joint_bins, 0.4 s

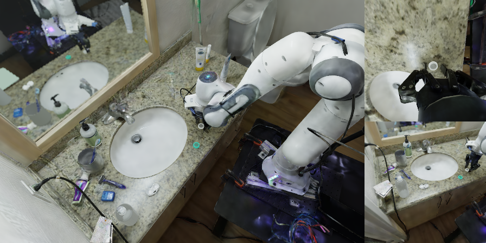R joints -17 0 17 -153 1 153 -75, 416 -2 18, 0 -1 -100, -96 29 0, 52. Camera 209 555 974, 27 -46 -85, -87 -50 0

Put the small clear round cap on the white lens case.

128 128 128 128 128 128 128 149
